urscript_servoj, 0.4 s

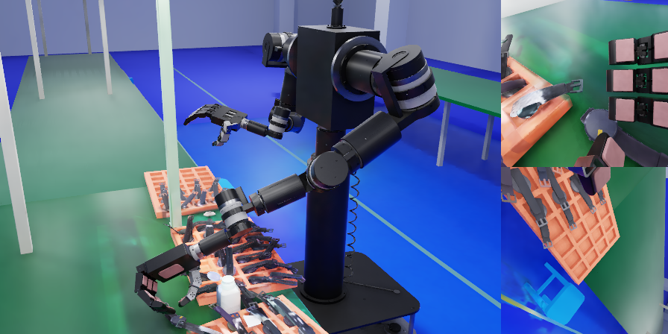R joints 95 -78 -133 -109 -90 86 63, 351 -469 269, 92 2 -38, 2 -100 0, 117, tips -37 84 167, 68 210 227, 65 238 202, 65 257 170. L joints 29 88 123 12 100 12 105, 727 428 47, 3 -20 -98, -91 -41 6, 30, tips -20 -100 156, -32 -128 146, -39 -148 123, -39 -166 96. Camera 940 1680 945, -32 -88 -34, -94 34 0
servoj([1.6576, -1.3572, -2.3202, -1.8966, -1.5713, 1.5065, 1.1047]) # right
rq_move(0) # right
set_thumb([-0.037, 0.084, 0.167]) # right
set_index([0.068, 0.210, 0.227]) # right
set_middle([0.065, 0.238, 0.202]) # right
set_ring([0.065, 0.257, 0.170]) # right
servoj([0.5127, 1.5347, 2.1407, 0.2145, 1.7531, 0.2029, 1.8253]) # left
rq_move(192) # left
set_thumb([-0.020, -0.100, 0.156]) # left
set_index([-0.032, -0.128, 0.146]) # left
set_middle([-0.039, -0.148, 0.123]) # left
set_ring([-0.039, -0.166, 0.096]) # left

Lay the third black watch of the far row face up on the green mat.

servoj([0.5561, 1.5245, 2.1027, 0.2702, 1.8049, 0.1593, 1.8147]) # left
rq_move(147) # left
set_thumb([-0.022, -0.098, 0.158]) # left
set_index([-0.025, -0.150, 0.164]) # left
set_middle([-0.032, -0.172, 0.141]) # left
set_ring([-0.032, -0.190, 0.113]) # left
